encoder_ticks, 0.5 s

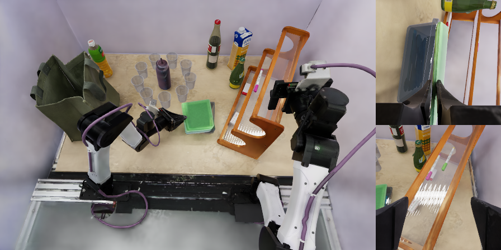R joints -15 43 68 -38 -13 -8, 254 -336 369, 97 -3 -24, 0 -100 9, 90. L joints -34 115 30 72 12 -87, 326 0 65, 67 -70 -23, 16 -17 97, 7. Camera -144 -34 890, 46 1 -89, 2 -100 0
1882,2537,2823,1613,1904,1955,90,1663,3358,2391,2867,2179,1059,7

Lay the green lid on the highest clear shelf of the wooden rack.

1882,2537,2823,1613,1904,1955,90,1667,3211,2382,2778,2183,1047,0
